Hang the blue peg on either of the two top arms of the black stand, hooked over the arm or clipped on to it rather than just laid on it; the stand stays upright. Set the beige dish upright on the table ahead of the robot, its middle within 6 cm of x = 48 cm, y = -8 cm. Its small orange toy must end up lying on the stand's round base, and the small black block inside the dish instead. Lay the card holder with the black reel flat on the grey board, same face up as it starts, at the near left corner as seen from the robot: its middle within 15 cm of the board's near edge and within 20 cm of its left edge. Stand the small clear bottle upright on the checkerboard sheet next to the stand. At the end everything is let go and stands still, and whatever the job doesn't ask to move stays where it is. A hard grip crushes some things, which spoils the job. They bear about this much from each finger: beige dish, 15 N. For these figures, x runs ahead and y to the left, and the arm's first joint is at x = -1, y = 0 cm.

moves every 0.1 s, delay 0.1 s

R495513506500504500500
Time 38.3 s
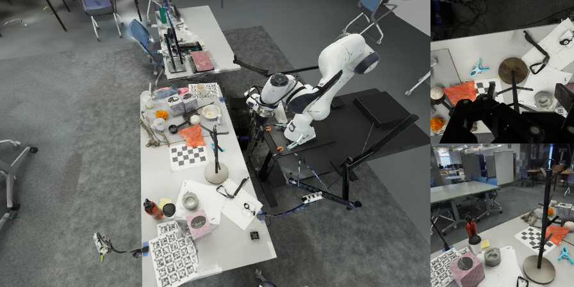C556 R548712408487599503507504400087e660636466

R491526512500507499500
R486537517500510499500
R482543521500512499500
R480545523500513499500
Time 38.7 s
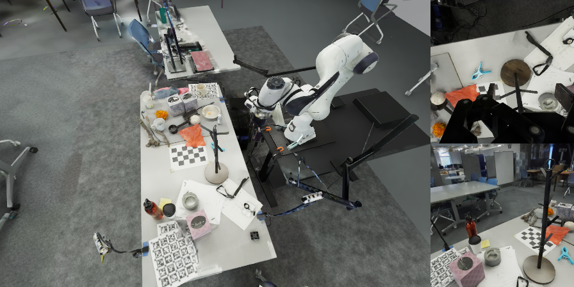C556 R547719410489599504502504400087e658636465

R480544523500513500500
R480543523500513500500
R481542523500513500500
R481541523501513500500
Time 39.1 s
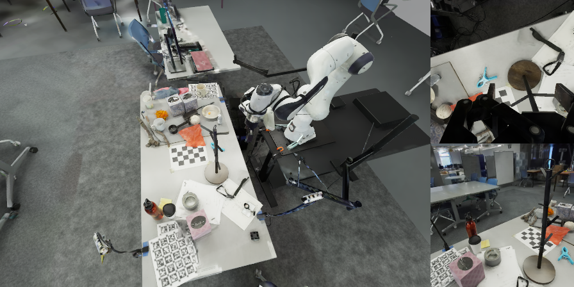C556 R542732416492600504490503401087e652635464

R480541523501513500500
R479542523501513500500
R479542522501512500500
R478543522500512500500
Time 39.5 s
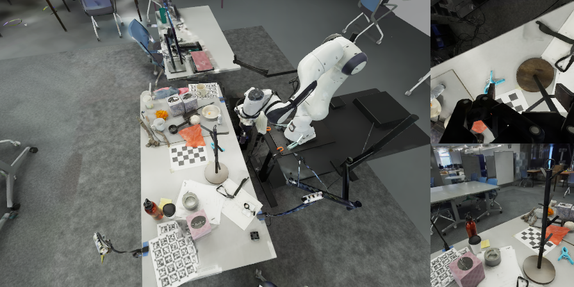C556 R537744422494600505478503403087e644635462

R478543521500513500500
R478542521500513500500
R477542521500513500500
R476543520500513500500
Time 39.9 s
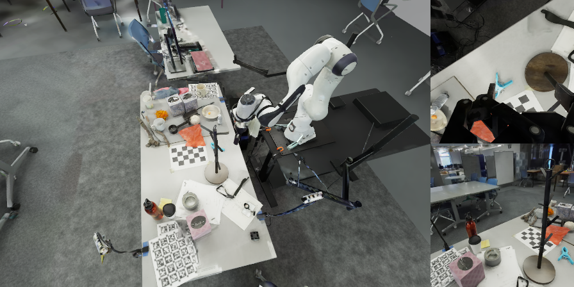C556 R532757427496600505466503406087e634636462

R476542519500512500500
R474542519499512500500
R472541518499513500500
R470540517499513500500
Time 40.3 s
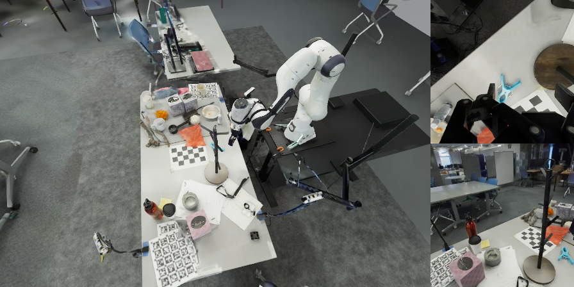C556 R528769433497600504455502411087e623638462

R468540517499513500500
R468541516499512500500
R467541516499512500500
R467542516499512500500
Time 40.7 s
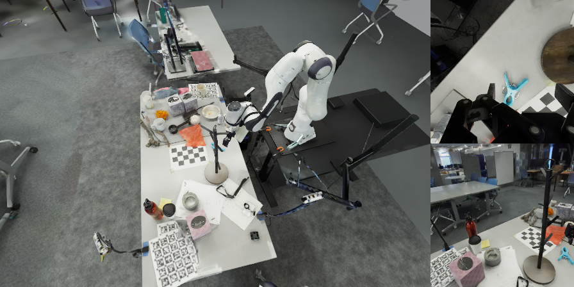C556 R521781438499600503445501417087e611643462

R467542516499513500500
R469540515499512500500
R474531511500509500500
R477526510500508500500
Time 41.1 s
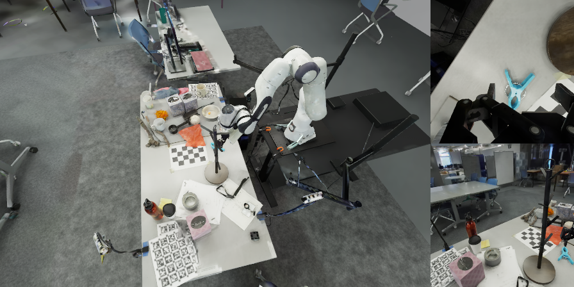C556 R515793442500600501435501424087e600649463

R479521508500507501500
R480518508500506501500
R482516508500505501500
R484514508500505501500
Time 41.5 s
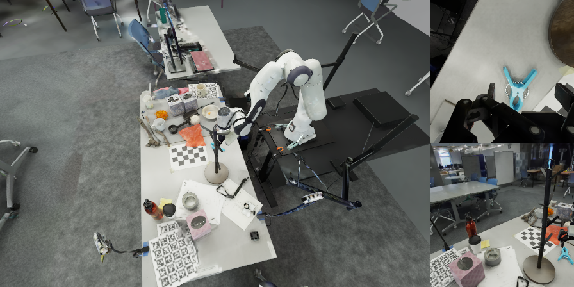C556 R511799444501600500431501428087e593654463

R486512507500505501500
R487511506500504501500
R488510506500504501500
R488509505500504501500
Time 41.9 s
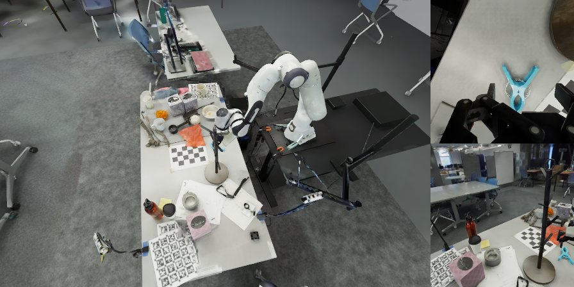C556 R509803445501600500429501430087e590656464

R489509505500504501500
R490506504
R492504504
R493502503
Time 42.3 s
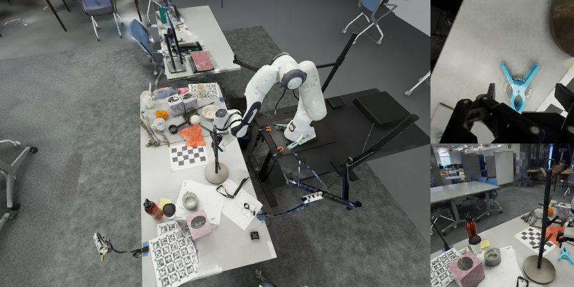C556 R507805446501600500427501432087e589658464

R493501503
R494500503
R494501503
R495501502
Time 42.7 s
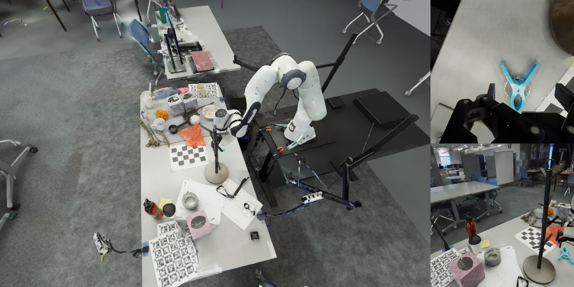C556 R507805446500600500427500432087e588658464

R497501502
R498501501
hold
hold
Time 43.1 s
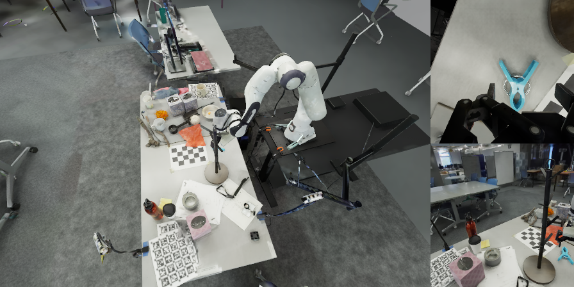C556 R506805447500600500426500433087e588659464

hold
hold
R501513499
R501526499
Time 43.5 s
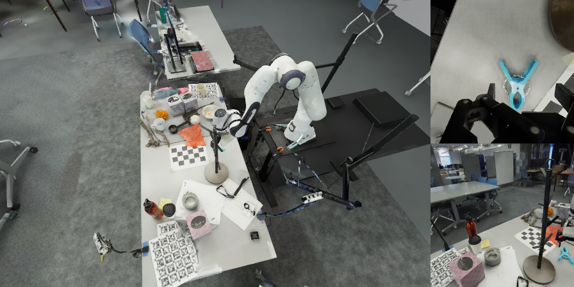C556 R506805447500600500426500433087e587659464

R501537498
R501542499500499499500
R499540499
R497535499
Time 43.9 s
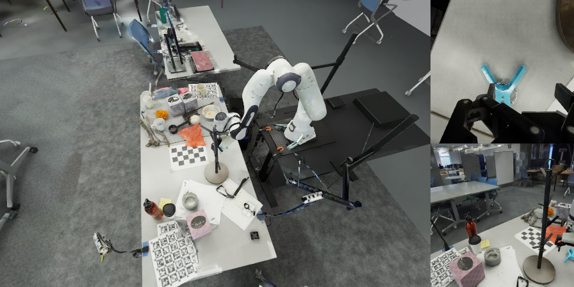C556 R507814446500600500426500433087e583664464

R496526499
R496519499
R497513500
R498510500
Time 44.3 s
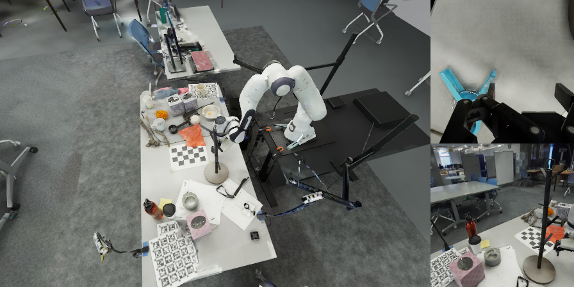C556 R506823446501600499426500433087e579669464

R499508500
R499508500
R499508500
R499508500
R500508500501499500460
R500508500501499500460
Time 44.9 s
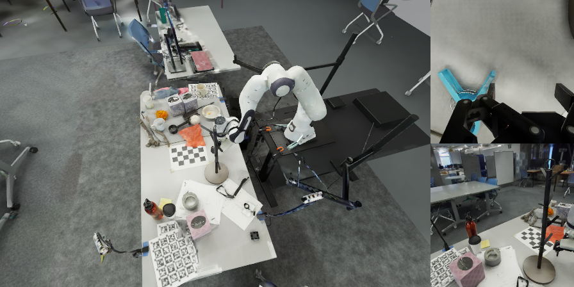C556 R506823446501600499426500433086e578670464

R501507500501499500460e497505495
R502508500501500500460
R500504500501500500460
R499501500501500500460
